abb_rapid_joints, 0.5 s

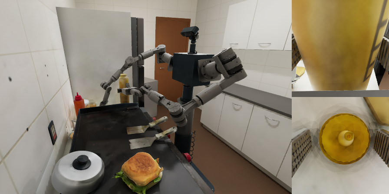R joints -14 92 -43 -20 124 40 58, 677 -278 17, 35 -13 -93, -37 -93 0, 70. L joints 26 92 -32 -76 -84 15 27, 446 -197 315, 10 -98 -18, -100 -10 0, 72. Camera 660 927 657, -32 -88 -34, -94 34 0
T_ROB_R: MoveAbsJ [-14.4,91.5,-43.2,-19.8,124.2,40.1,58.3], vmax, fine, tool0;
T_ROB_R: g_MoveTo 69.6;
T_ROB_L: MoveAbsJ [26.2,92.2,-32.4,-76.0,-84.4,15.3,26.7], vmax, fine, tool0;
T_ROB_L: g_MoveTo 71.6;

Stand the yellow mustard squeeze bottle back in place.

T_ROB_R: MoveAbsJ [-9.7,89.0,-44.1,-25.5,124.3,40.8,60.3], vmax, fine, tool0;
T_ROB_R: g_MoveTo 80.5;
T_ROB_L: MoveAbsJ [26.1,92.1,-32.6,-76.2,-84.5,15.1,26.7], vmax, fine, tool0;
T_ROB_L: g_MoveTo 62.4;
